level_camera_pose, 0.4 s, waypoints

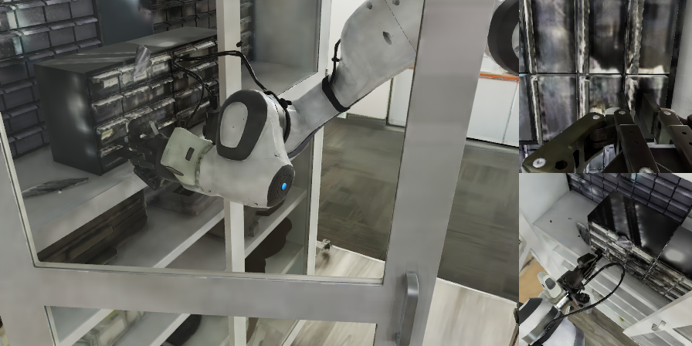R -254 368 826, -84 5 54, 4 100 -3, 20. Camera 412, 0 45 89, 100 0 0
R436592456416505554504600497020

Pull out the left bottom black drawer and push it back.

R436592456416505554505600497020
